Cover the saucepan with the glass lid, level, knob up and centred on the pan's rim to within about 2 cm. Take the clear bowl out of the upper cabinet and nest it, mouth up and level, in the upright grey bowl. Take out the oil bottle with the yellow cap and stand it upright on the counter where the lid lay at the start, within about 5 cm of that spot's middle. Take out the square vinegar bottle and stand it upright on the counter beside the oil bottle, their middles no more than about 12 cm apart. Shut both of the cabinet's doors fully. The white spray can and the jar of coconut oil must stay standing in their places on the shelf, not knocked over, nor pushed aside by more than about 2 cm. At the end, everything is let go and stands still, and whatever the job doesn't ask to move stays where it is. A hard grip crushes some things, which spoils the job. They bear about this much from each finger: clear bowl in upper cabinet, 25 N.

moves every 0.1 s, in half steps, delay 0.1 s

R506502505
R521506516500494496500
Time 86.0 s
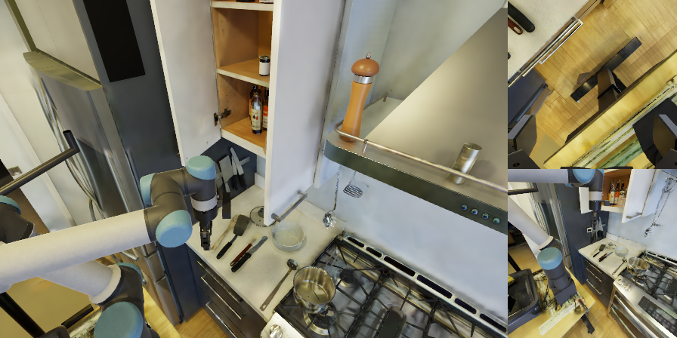C536 R465673387496600499507500400085

R543512536501488492500
R564520559501482486500
R580528582502478482500
R588536601502472480500
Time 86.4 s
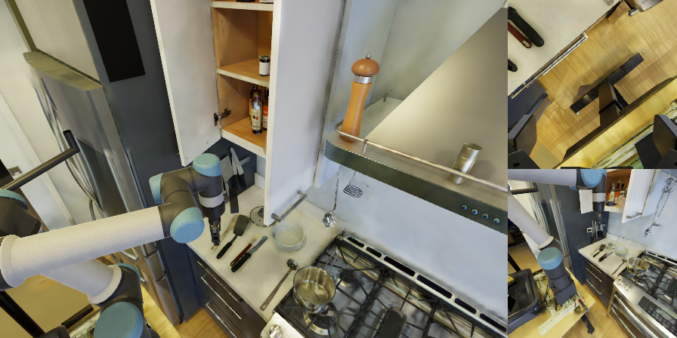C536 R473675394502600500515500401085

R590546622504468478500
R587556637504466476500
R577566650505466474500
R565574657505466474500
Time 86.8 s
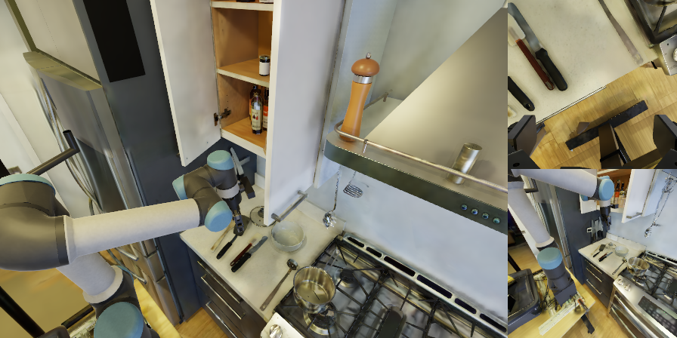C536 R490683417517598505534499406085

R548582662507466475500
R530584658507468475500
R515584650506470477500
R501582635506474479500
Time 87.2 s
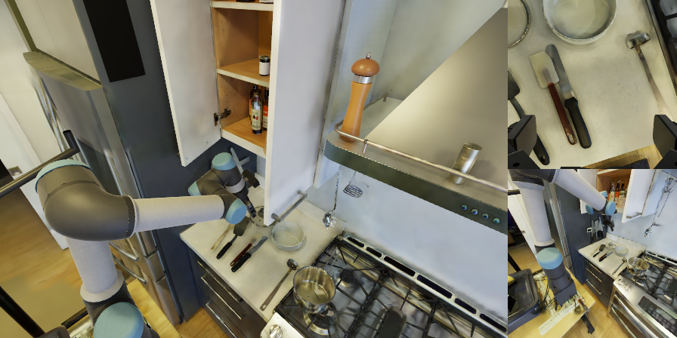C536 R499697446531594514552496415085

R490576618506476482500
R485566595506480484500
R485552571505484490500
R488534541503492494500
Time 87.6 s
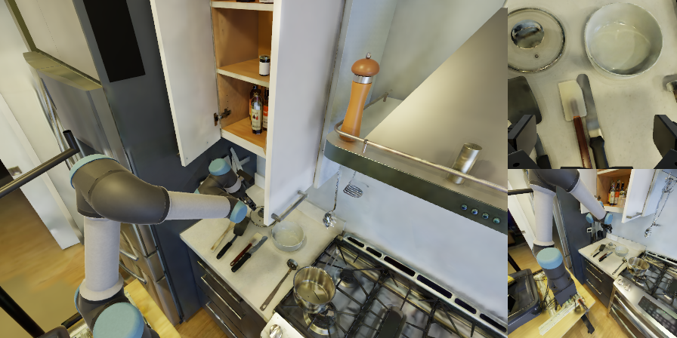C536 R497709466539589523563493423085

R492518517
R496508504
R498504500
R498504500
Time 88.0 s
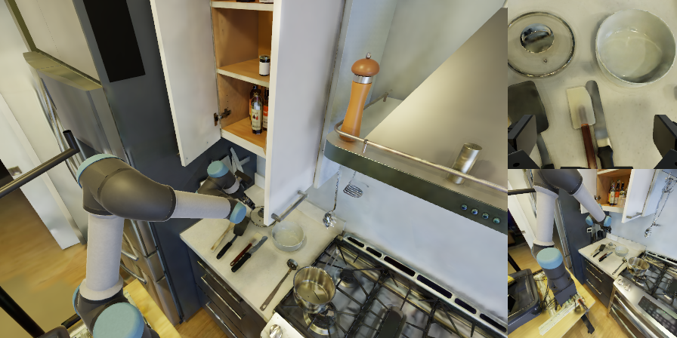C536 R496712470540588525565492424085

R498504500
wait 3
R504504504
R512510519500506500500
R526520541500516502500
R538530564500526502500
R546540581500532504500
R549552595500538502500
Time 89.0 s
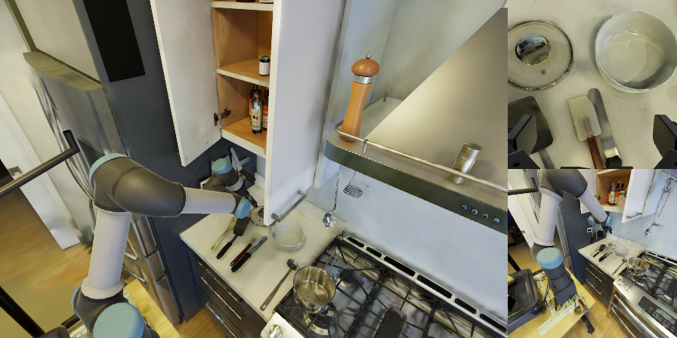C536 R502717480542589519554493416085

R548566603500542500500
R545578611500546498500
R539588610502546496500
R531594610505548494500
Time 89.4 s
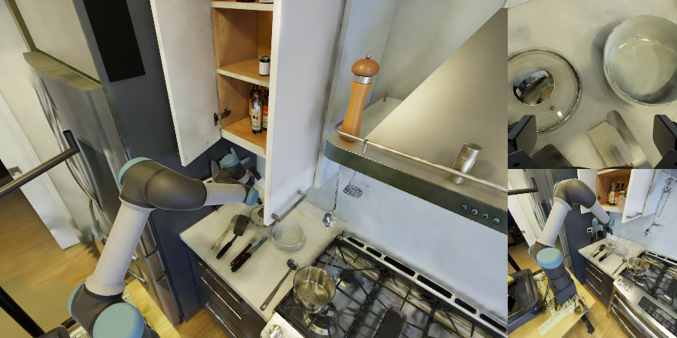C536 R511730500546589507529493404085

R520602600505546490500
R511602592505544488500
R502602579505540486500
R495594568505538486500
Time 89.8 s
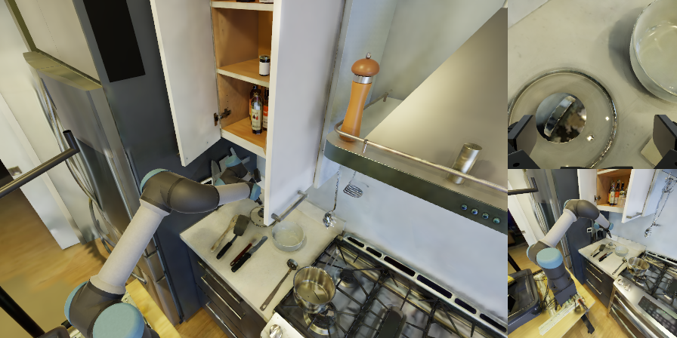C536 R514746516552586498504495400085

R490586555505532488500
R490572541505526490500
R491556527505518492500
R494534516503512494500
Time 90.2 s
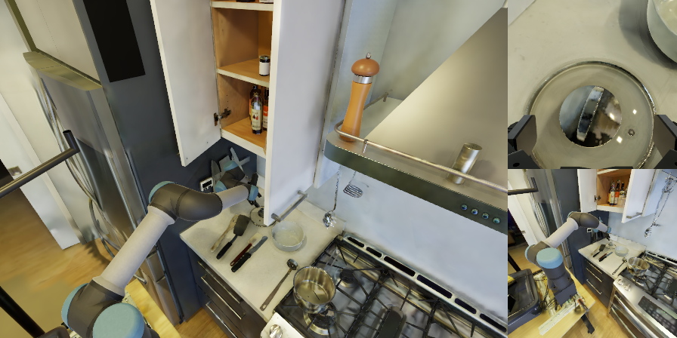C536 R512761525556582490484499401085

R495516506502506496500
R498504502
hold
hold
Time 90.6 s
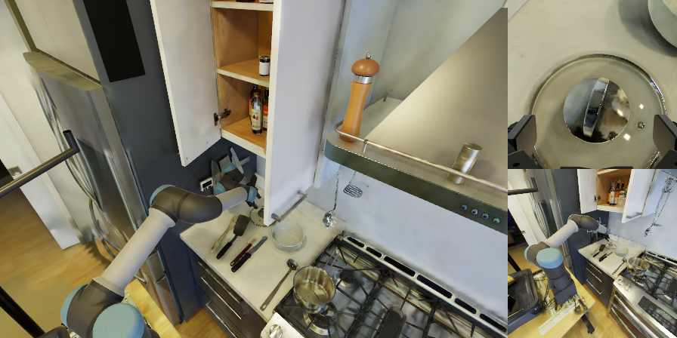C536 R511764527558581489480500402085

hold
hold
R512516497498506496500
R537548492495518485500
R556578483492528477500
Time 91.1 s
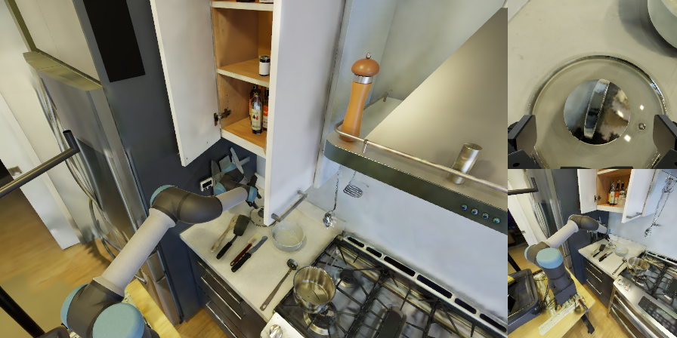C536 R514767526560579486477500403085

R552572481492526477500
R529540487495514487500
R511512493498506496500
R504502496
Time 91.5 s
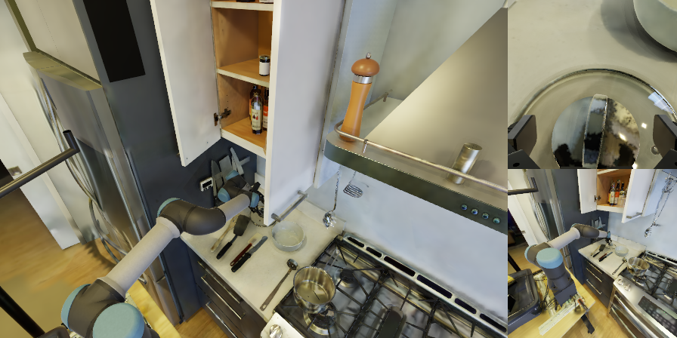C536 R520776524565572476466500406085

R504502496
R504502498
R504502496
R502502498
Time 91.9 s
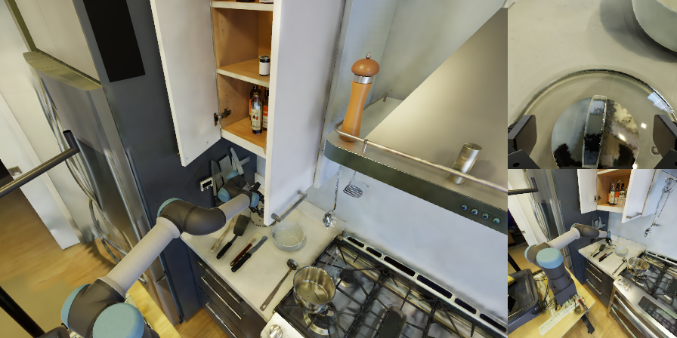C536 R520776524565572476465500406085

hold
hold
hold
hold
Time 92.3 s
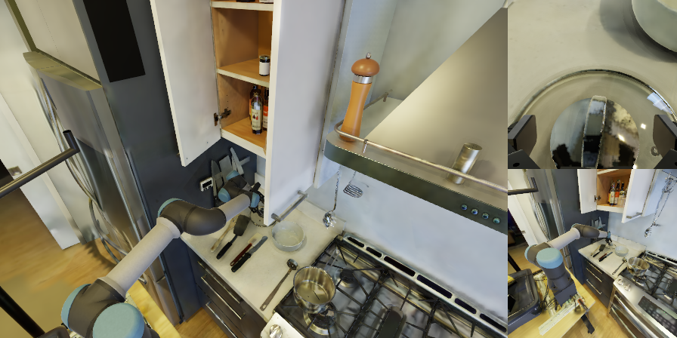C536 R520776524565572476465500406085

R500500500500500500460
R500500500500500500460
R500500500500500500460
R500500500500500500460
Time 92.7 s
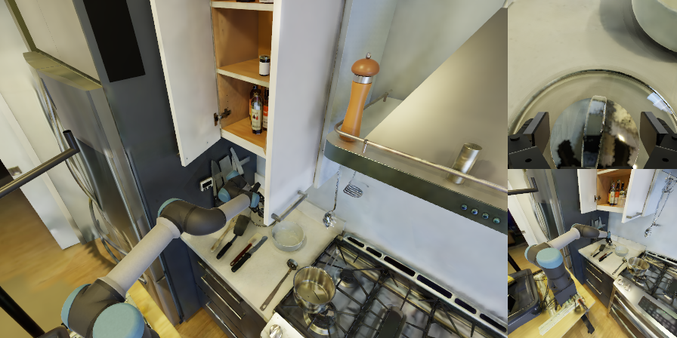C536 R520776524565572476465500406059

R500500500500500500460
R500500500500500500460
R500500500500500500475
R500500500500500500487
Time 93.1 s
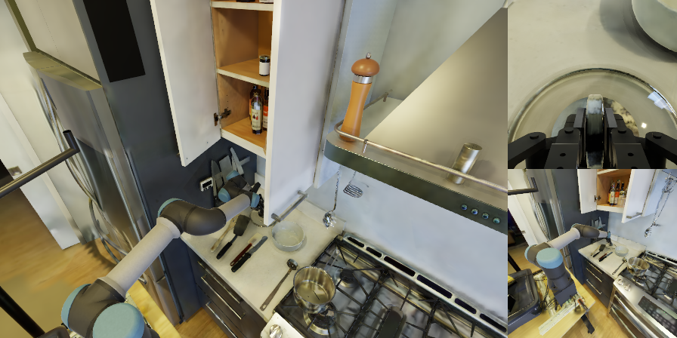C536 R520776524565572476465500406013

R500500500500500500487
R502496500500498500487
R508484499502492500490
R515464495502484502490
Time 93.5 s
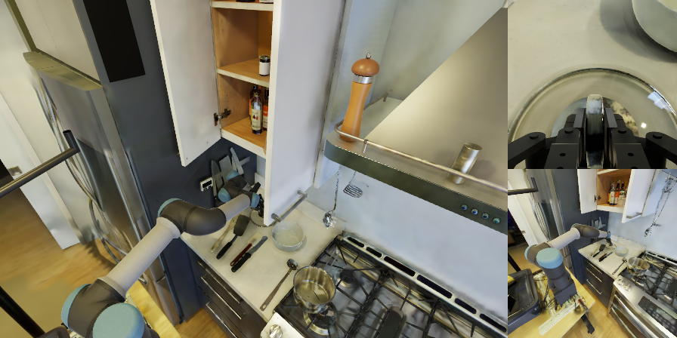C536 R520776524565572476467500406013

R521438490502478502490
R522416484502472502490
R521402474504468498490
R516392463502464496490
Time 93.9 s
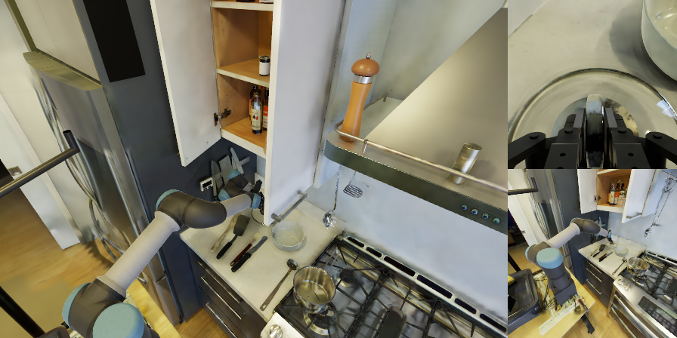C536 R524765521567573488483500402013

R511386451503464492490
R504384444501464492490
R498392440501468490490
R494404443499472490490
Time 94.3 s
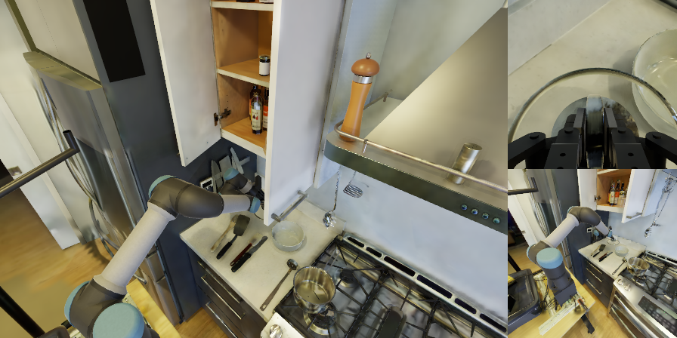C536 R525749512571571502502501400013

R493424451499478490490
R493446469501486492490
R497468486502494496490
R500482498
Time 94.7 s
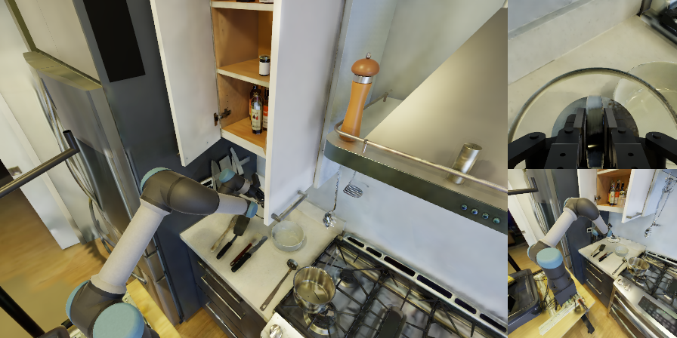C536 R523738504573567511515499401013

R502488500
R500488502
R502488502
R502488502
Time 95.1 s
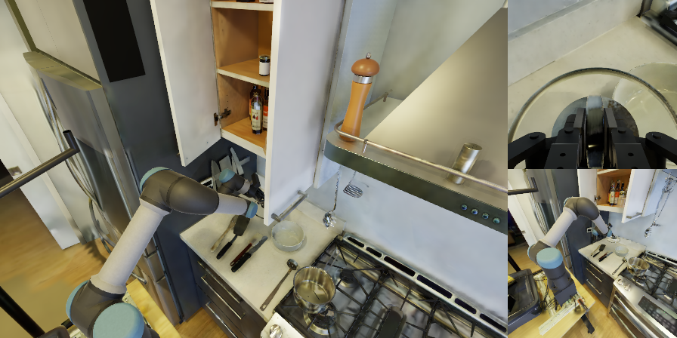C536 R523738504573567511515500401013

R500492502
R500494502
R500496500
hold
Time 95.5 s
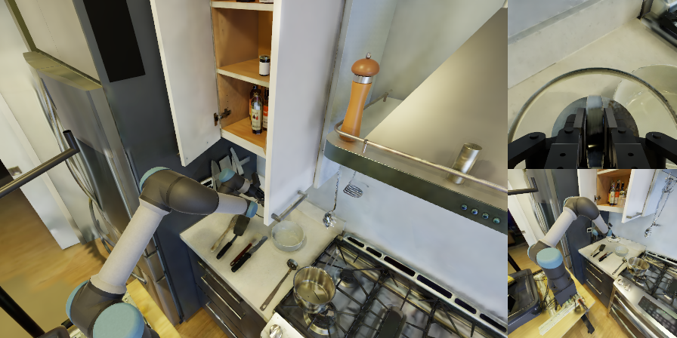C536 R523737504573567511515500401013

hold
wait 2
R523498474500504500490
R581490397498516500490
R648482290498532502490
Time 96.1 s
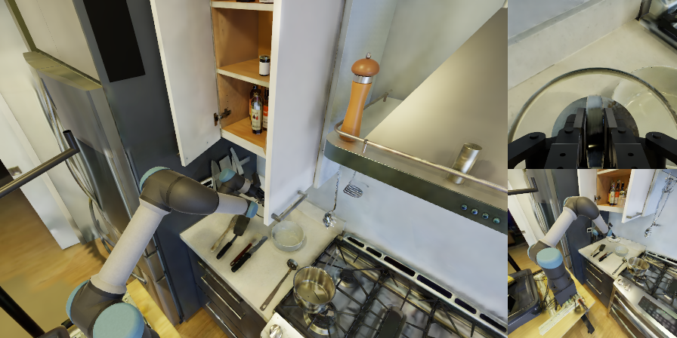C536 R526736501574567510513500401013

R616484329500528502490
R623482273500534502490
R621478211500542502490
R604482239500538502490
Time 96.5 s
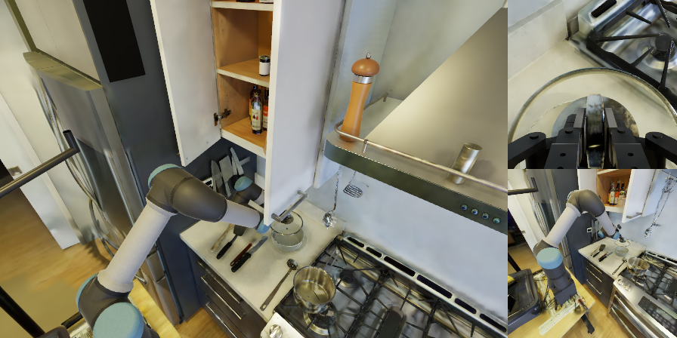C536 R549733464574568495494500400013

R570482244502538502490
R542486237502538502490
R533488268500532502490
R509490328500524502490
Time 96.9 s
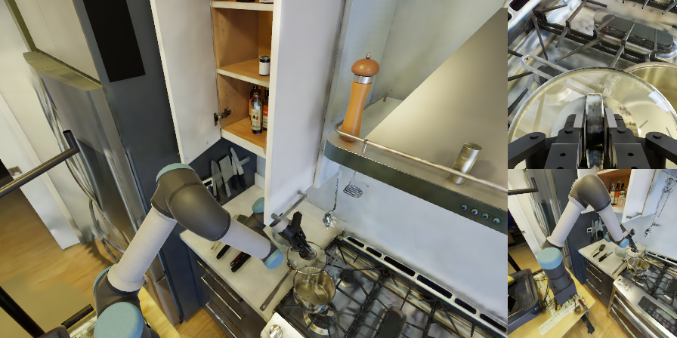C536 R562729413569569477468500405012

R499496389500516502490
R499498405500514502490
R500502478
R500502498
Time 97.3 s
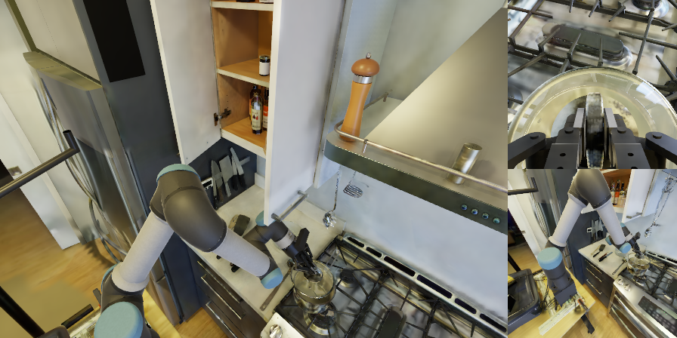C536 R563728393566569470459499409013

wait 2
R510526499502500504490
R528570499503500510490
R536588500505500513490
R524560500501500508490
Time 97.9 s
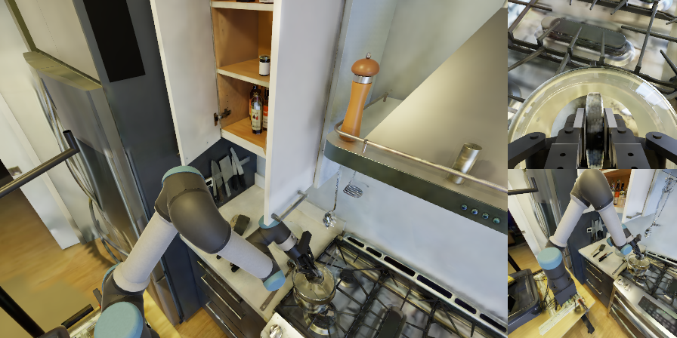C536 R566734393564572471460499409013

R508522499
R500506498
R500508500
R498508500
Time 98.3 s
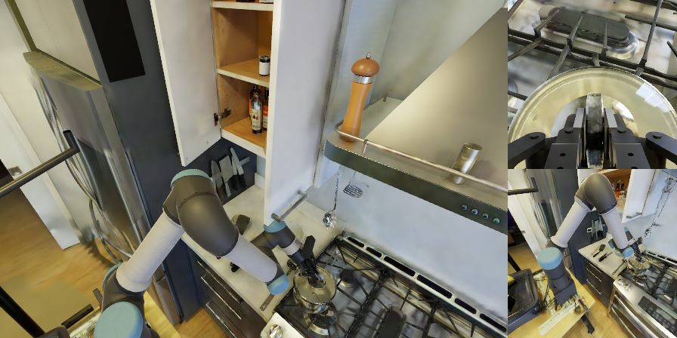C536 R568739393562573472459499409013

R498506500
R500504500
hold
R500502500500500500540
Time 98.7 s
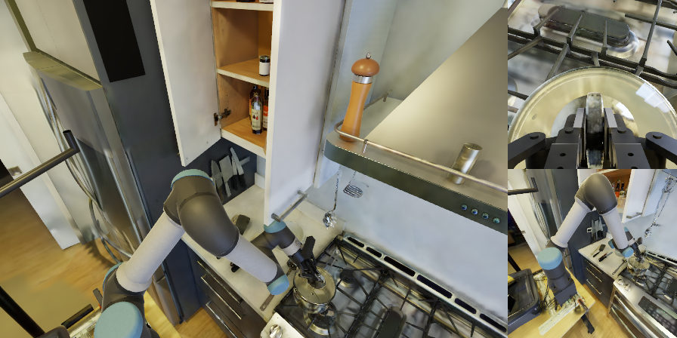C536 R568739393562573471459499409013

R498502500500500500540
R498490500500500500540
R496478498500500500530
R494468495500500500518
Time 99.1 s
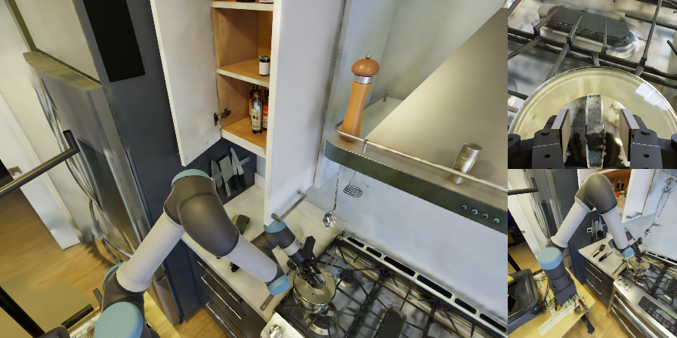C536 R568739393562573471459499409043

R492466495500500500505
R495464493
R496472496
R498484496
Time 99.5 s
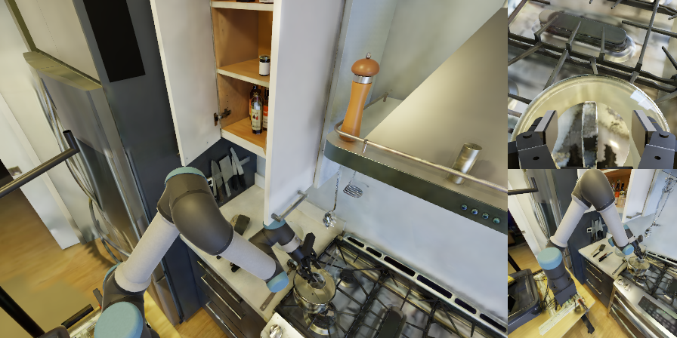C536 R567733392562573471460498409055

R498494498
R498496498
R498496500
R500496500
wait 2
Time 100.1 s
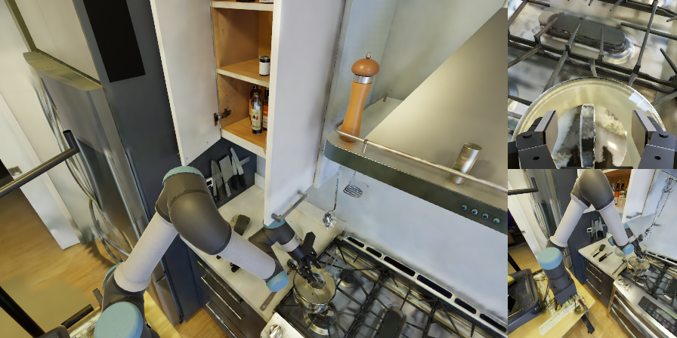C536 R567732392562573471460499409055

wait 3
R500498502
R499494508500496498500
R500490518498488498500
R501486532496480496500
R500480544493474493500
R499474554491470491500
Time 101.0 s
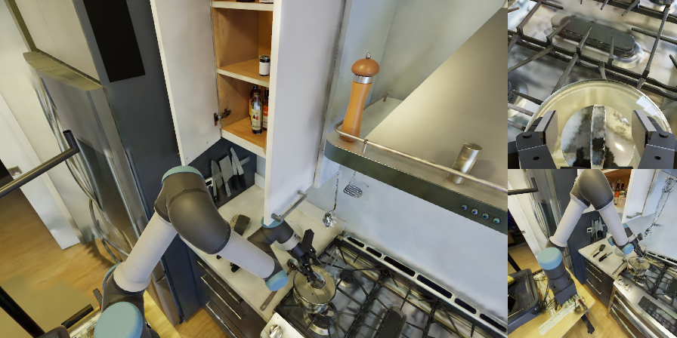C536 R567730396565572475467498406055

R496472560489466489500
R491470567487460487500
R486466575483456484500
R482462581480454482500
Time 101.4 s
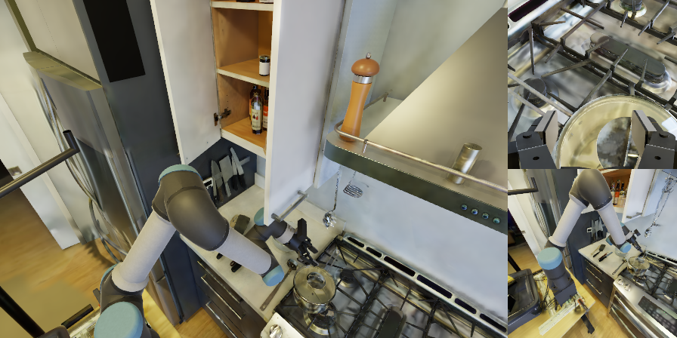C536 R566723406575564486488493401055

R478456584478452478500
R471452588477450474500
R463448589473450471500
R457446590471452469500
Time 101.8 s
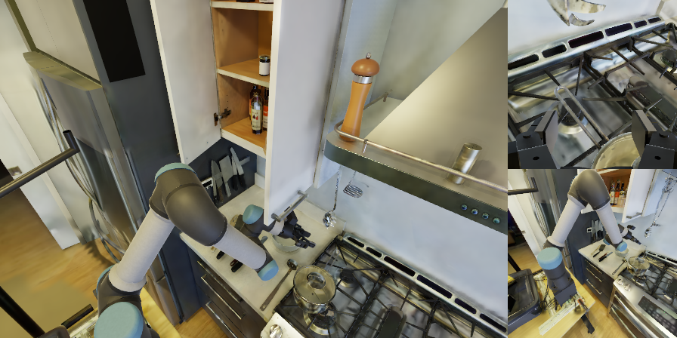C536 R563713421586551503516479403055

R449442587469452465500
R441438587468454461500
R434436582466456456500
R426436579466460454500
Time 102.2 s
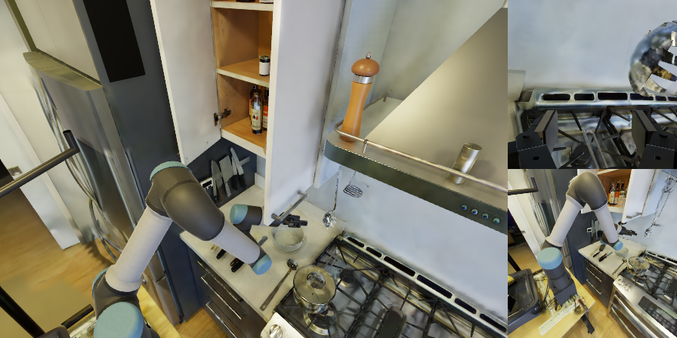C536 R553700437592532522535455417055

R420436572467462452500
R415436566467466452500
R414438558467472450500
R410440551469476449500
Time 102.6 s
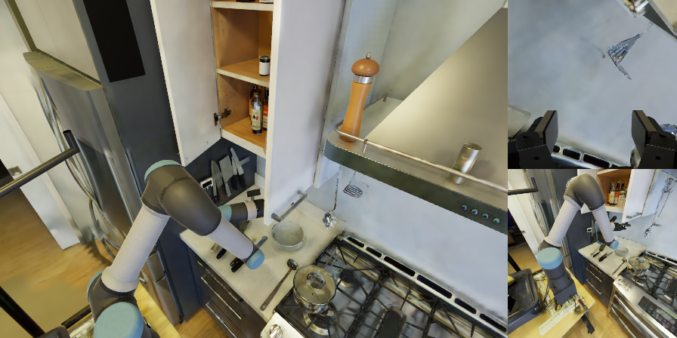C536 R539687449592509539533429438055

R407442545471480449500
R408446539473482449500
R410452531477486451500
R413458525478488454500
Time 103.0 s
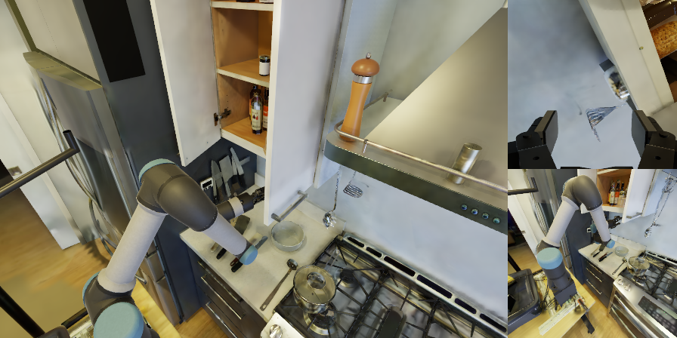C536 R523675457586488550513412455055

R418464520482492458500
R424470515484494462500
R435474512487498467500
R443480508489498471500
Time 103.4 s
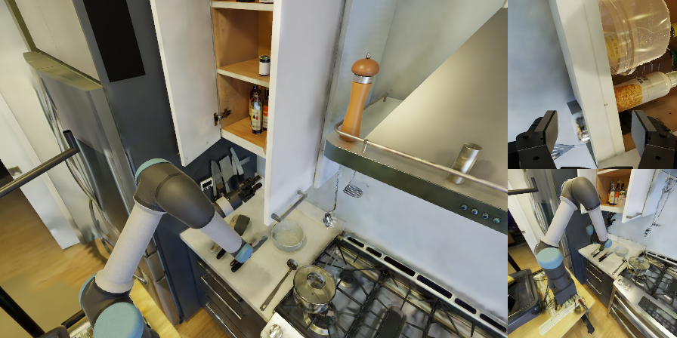C536 R509666460578471556491407465055

R453486507490500475500
R465492505494498483500
R478500504495500489500
R490504503
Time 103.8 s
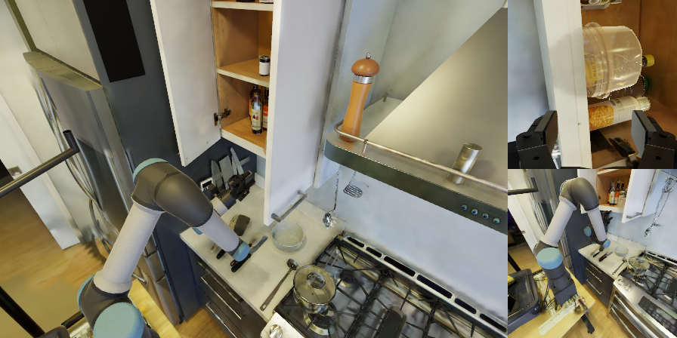C536 R501663460573463558477408469055

R496506504
R500506504
R500506502
R498504502
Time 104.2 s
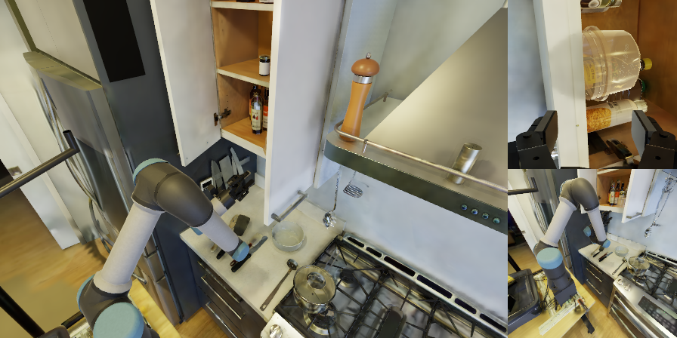C536 R500663461572462558476408470055

hold
hold
hold
hold
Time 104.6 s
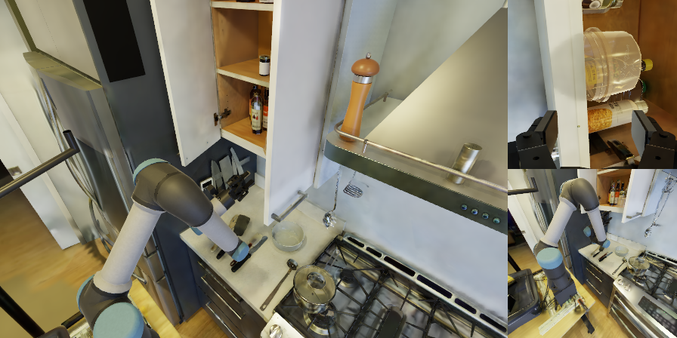C536 R500663461572462558476408470055

hold
R504498502502500500500
R513492513507498495500
R525482527511498487500
R538476540518496480500
R546470547522496476500
R548470547527496471500
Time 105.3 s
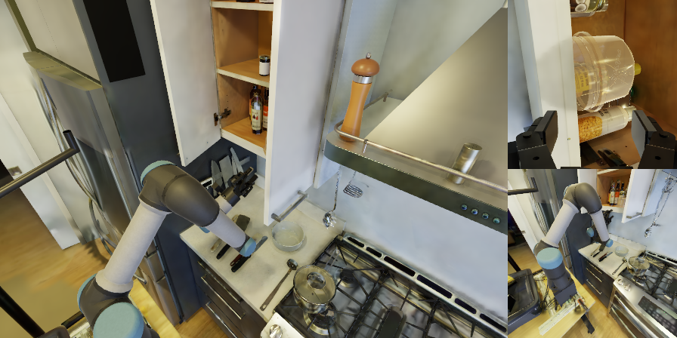C536 R505660466567452556469413462055

R546472545527496467500
R540478538530496465500
R535484532528496465500
R528492523528496465500
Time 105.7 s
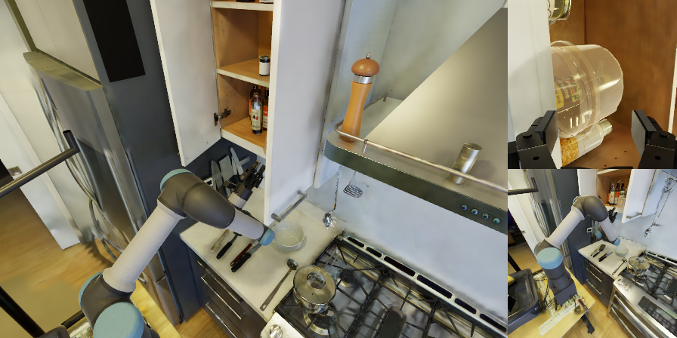C536 R512655474553430547453429447055

R521498514526498464500
R513504507523498468500
R508506503519500474500
R504508500512498481500
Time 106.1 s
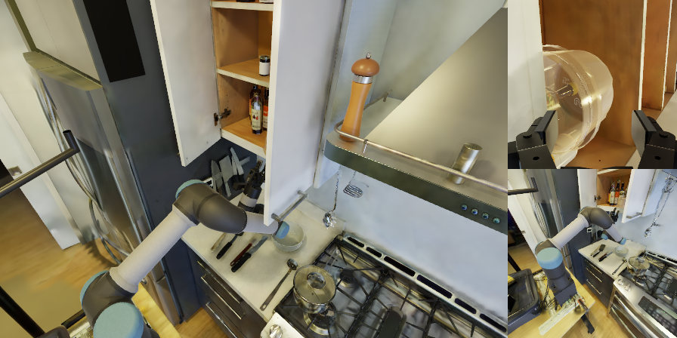C536 R515654477536413535441450436055

R502506498507500487500
R502504498503500494500
R504502498
R504502498
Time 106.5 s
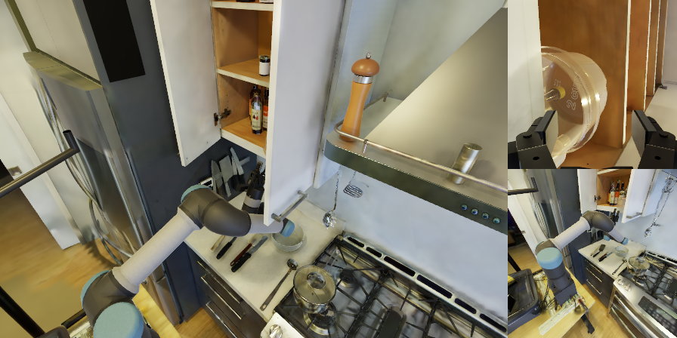C536 R515655477529409531438458434055

hold
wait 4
R500488500504500496500
R502476502509500493500
R502466502511500491500
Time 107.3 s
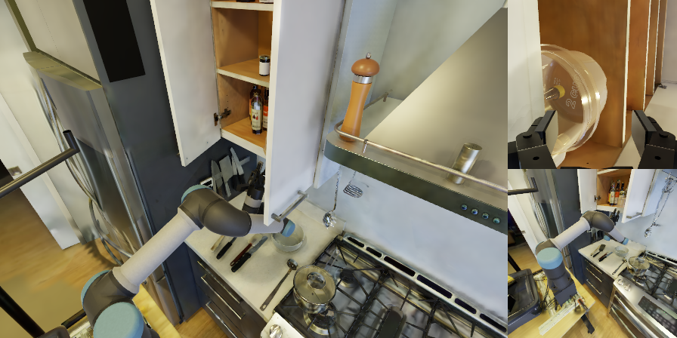C536 R516654477528409530437459433055

R502468504509500491500
R500468504509500491500
R501470506509500491500
R500470504511500491500
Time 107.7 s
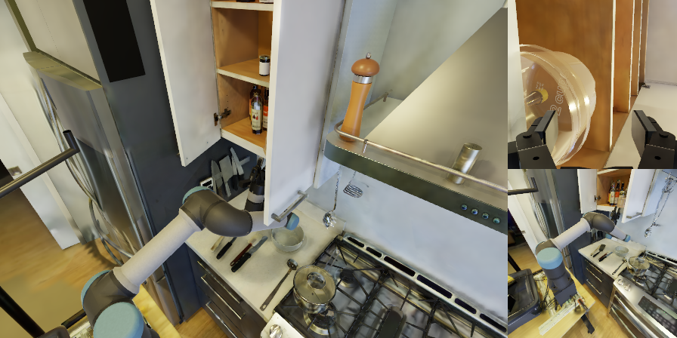C536 R516648477522405524435467431055

R498468502511500491500
R496466502511500489500
R498466502511500489500
R498468502511500489500
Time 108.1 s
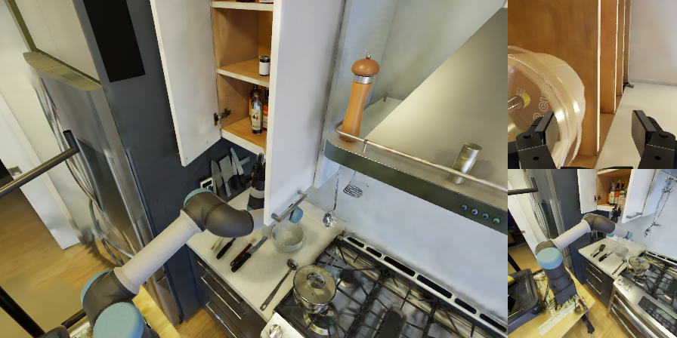C536 R517642477516403517433476429055

R498472502509500493500
R498482502504498496500
R498494502
hold
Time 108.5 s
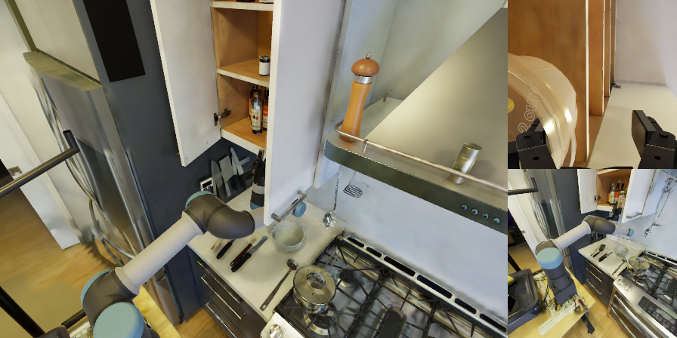C536 R517638477512402513433482428055

hold
hold
hold
R498500502500500500460
R496500500500500500460
